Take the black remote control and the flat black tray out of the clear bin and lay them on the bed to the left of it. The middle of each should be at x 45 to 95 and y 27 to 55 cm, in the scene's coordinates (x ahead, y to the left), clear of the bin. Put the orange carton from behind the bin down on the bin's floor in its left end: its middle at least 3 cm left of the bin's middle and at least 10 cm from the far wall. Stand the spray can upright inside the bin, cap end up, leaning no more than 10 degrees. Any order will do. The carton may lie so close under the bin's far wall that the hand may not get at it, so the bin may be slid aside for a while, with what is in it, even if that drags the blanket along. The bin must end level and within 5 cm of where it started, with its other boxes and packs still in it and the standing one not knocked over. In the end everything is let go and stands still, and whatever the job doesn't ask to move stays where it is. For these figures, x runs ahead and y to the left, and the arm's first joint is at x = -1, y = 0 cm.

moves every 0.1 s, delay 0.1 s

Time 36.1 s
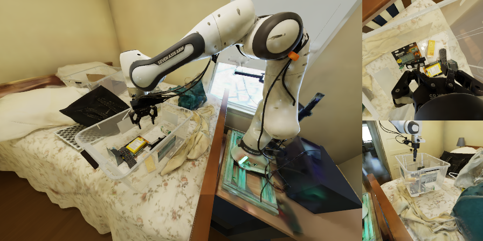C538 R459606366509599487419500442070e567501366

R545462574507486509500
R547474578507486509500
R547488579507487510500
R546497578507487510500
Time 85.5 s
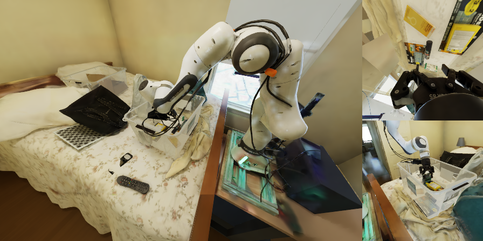C538 R489630422538585537410524537076e557507362

R504548537502494497500
R498535529501495499500
R491520520501495501500
R486509514501496502500
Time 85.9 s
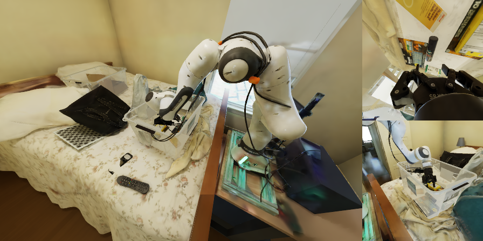C538 R497647432543581540411529536076e550515365

R483504511501496502500
R483502510500496502500
R483503510500496502500
R484503510500496502500
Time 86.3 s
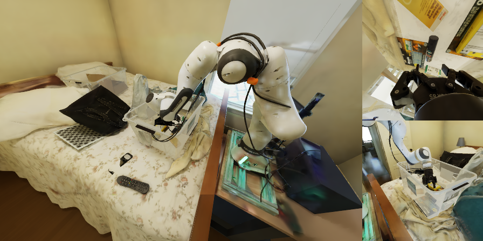C538 R496648433543581540411529535076e549516365

R486503509500497502500
R491504507
R495504503
R498503500
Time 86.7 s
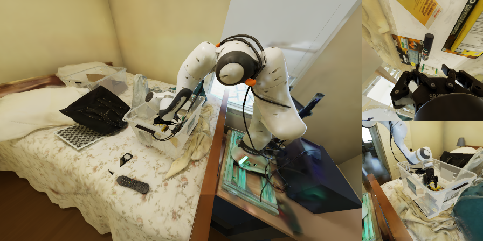C538 R493648435540582542410528532076e549517365

R499501498
R500500497
R501499497
R501499497
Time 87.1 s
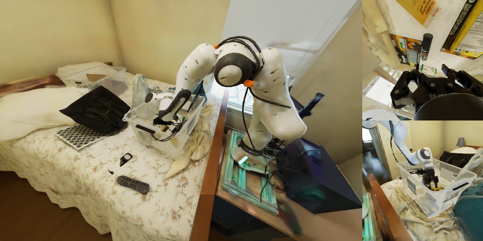C538 R492649436540581542409528532076e548518365

R502499498
R502499499
R502499499
R502499499
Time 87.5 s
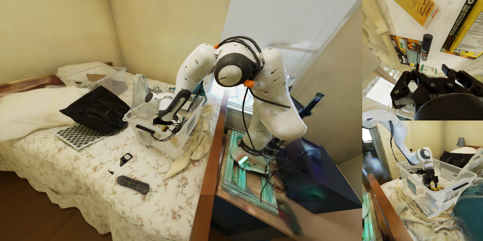C538 R492649435540582542409528532076e548518365

R501499499
R501499499
R505509500500502500500
R510518502500503500500
R515530504500505500500
R517539507501506500500
R513533507501506501500
